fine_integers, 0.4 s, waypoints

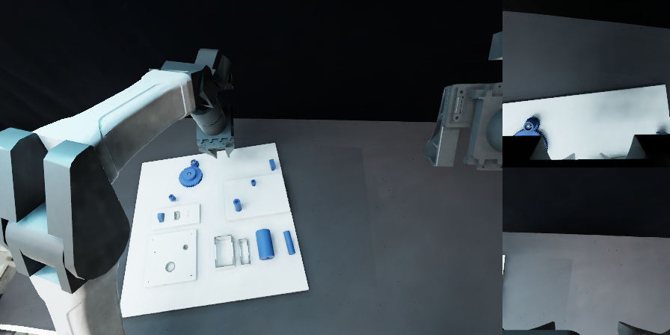R 342 -253 233, 74 -1 -67, -1 -100 0, 73. L 452 151 82, 36 3 -93, 8 -100 0, 28. Camera 90 9 561, 56 12 -82, 7 -99 -9
34155,-25341,23303,28653,-102,12686,7316,45167,15126,8179,-30673,-1299,-5787,2786

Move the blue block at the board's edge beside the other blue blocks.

34151,-25337,23281,28669,-108,12659,7324,44583,4863,9655,-29900,-4097,-6365,2802
